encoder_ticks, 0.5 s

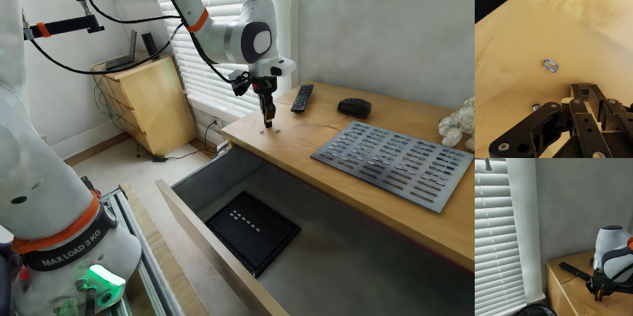R joints 2 28 10 -120 -8 147 46, 568 120 13, 0 0 -100, 49 87 0, 14. Camera 121 -403 407, 40 69 -60, 79 -60 -16
2071,2362,2158,681,1954,3722,2570,14

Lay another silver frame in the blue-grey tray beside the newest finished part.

2067,2339,2162,675,1960,3701,2567,7
